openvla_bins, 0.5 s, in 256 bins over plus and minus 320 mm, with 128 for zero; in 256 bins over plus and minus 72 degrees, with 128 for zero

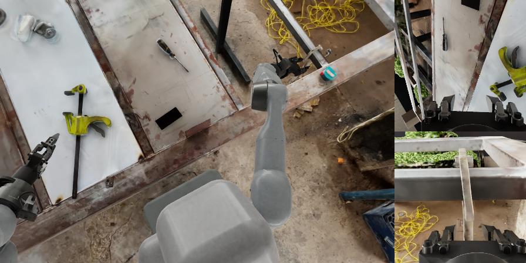R 548 -342 1350, 81 -30 51, 47 85 -24, 45. L -420 30 792, 11 -60 79, -51 65 57, 55. Camera 1103, 0 -28 -96

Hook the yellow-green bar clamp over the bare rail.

103 135 104 128 128 129 198 128 128 128 128 128 128 161
